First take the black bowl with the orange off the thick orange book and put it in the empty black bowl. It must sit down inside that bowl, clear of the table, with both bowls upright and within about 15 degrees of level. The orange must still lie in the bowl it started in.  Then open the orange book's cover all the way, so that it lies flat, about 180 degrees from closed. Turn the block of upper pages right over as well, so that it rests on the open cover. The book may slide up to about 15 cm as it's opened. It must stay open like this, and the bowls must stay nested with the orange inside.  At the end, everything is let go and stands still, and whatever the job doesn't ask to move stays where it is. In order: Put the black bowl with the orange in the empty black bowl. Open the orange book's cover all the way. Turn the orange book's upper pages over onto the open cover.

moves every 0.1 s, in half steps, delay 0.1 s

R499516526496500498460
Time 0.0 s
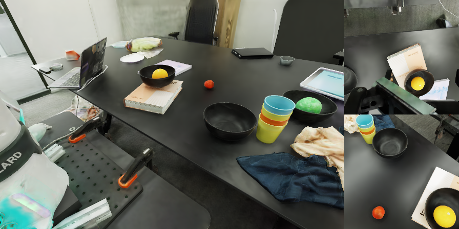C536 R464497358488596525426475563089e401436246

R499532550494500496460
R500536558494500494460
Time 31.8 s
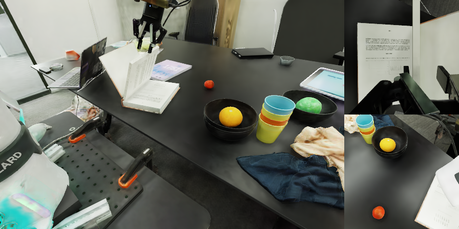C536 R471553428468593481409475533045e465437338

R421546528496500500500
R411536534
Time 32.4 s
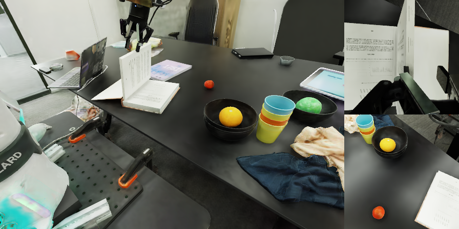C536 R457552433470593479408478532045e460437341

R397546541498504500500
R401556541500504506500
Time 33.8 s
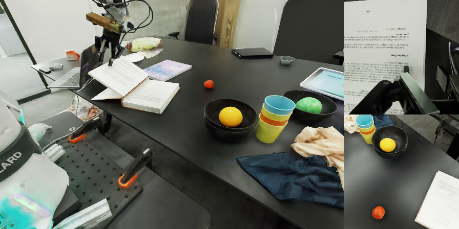C536 R422571445463591482410469530045e456450355

R496478504498504506500
R518448492498504506500
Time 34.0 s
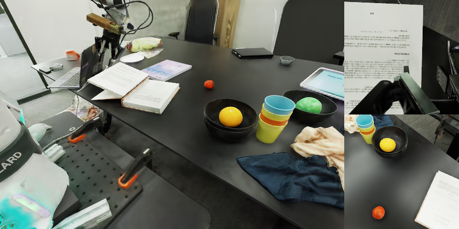C536 R422571447462591483410468530045e456450356

R537426475496502506500
R555422463496502506500
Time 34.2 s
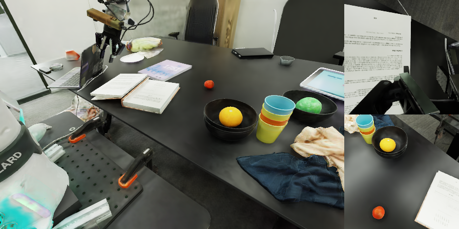C536 R424566447462591484411468531045e456448354

R565428454494500506500
R547460453494500506500
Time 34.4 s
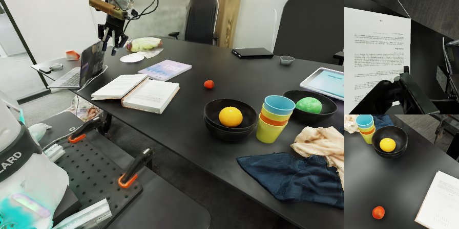C536 R429557447462591485411468532045e457444350

R525490457494498506500
R503512466494498506500
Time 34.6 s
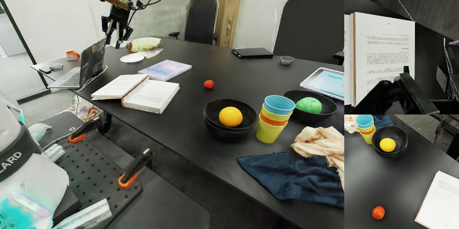C536 R435551445462591485411468532045e457441347

R493524470494498506500
R491526474496498508500
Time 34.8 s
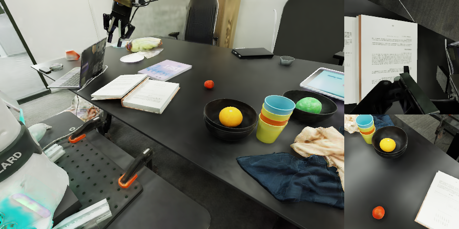C536 R437550443462591484411468532045e458440346

R495522476496500508500
R497520476496500506500
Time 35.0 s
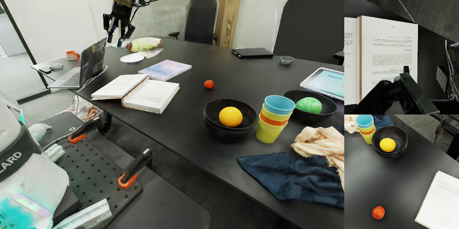C536 R437550443462591484411468532045e458439345

R493522478496500506500
R487524480496500506500
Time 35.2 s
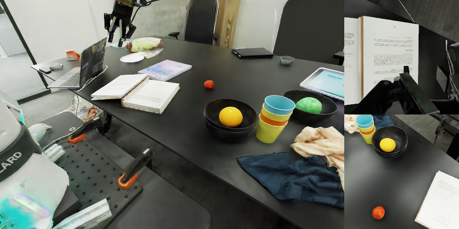C536 R439549443462591484411468532045e458439345

R483526480496498506500
R484528482496498506500
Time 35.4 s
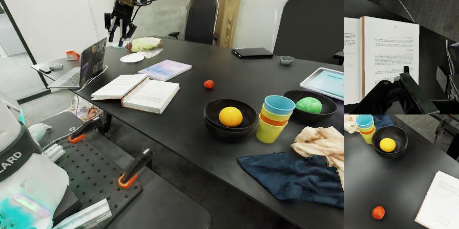C536 R439549442462591485411468532045e458439345

R484528482496500506500
R486524486496500506500
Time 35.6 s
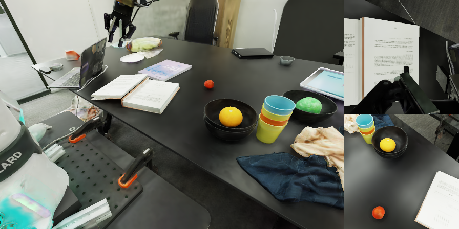C536 R438550441461591484411468531045e458439345

R490518494
R494512504
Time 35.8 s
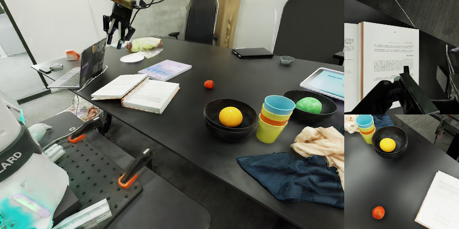C536 R437551439460590482411467532045e458439344

R498508508
R500506510
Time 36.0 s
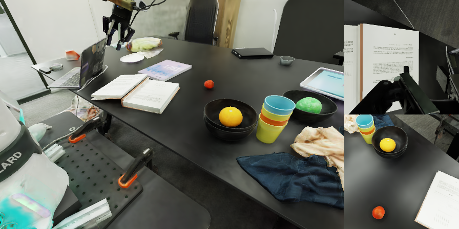C536 R437552439460590482411466532045e458439345

R500504512
R500502510
